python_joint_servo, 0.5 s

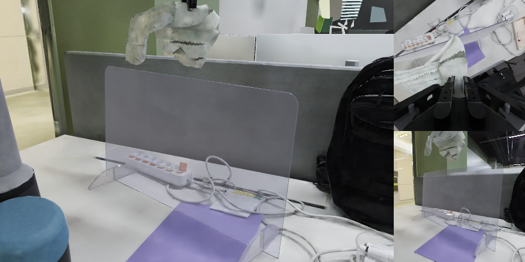R joints -207 -94 65 -60 -87 6, 431 -50 587, 1 5 -100, -53 -84 -5, 15. Camera -283 -409 555, 86 41 -31, 43 -90 0
arm.servo_j([-3.605, -1.644, 1.136, -1.048, -1.517, 0.100])
arm.gripper.move(0.015)

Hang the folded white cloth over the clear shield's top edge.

arm.servo_j([-3.585, -1.418, 0.911, -1.058, -1.516, 0.101])
arm.gripper.move(0.000)
